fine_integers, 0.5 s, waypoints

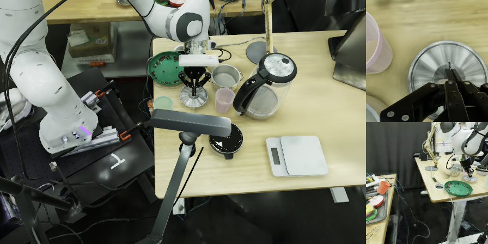R 445 -157 45, -27 -41 -87, -83 56 0, 4. Camera 108 -578 836, 26 38 -89, 83 -55 1
44532,-15698,4478,12495,-23614,3334,391

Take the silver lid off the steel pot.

44303,-15951,3105,12977,-23538,3270,0
